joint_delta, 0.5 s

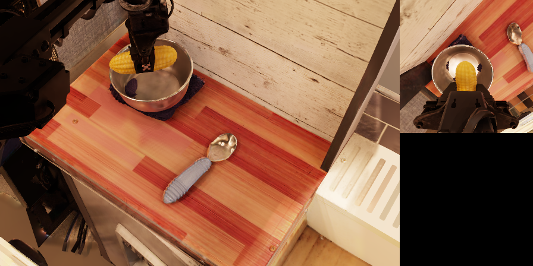R joints 19 25 -5 -1 72 63, 362 122 98, 0 0 -100, -70 -72 0, 29. Camera 40 -190 595, 45 31 -84, 57 -82 0

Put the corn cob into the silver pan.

R491529462499520488471
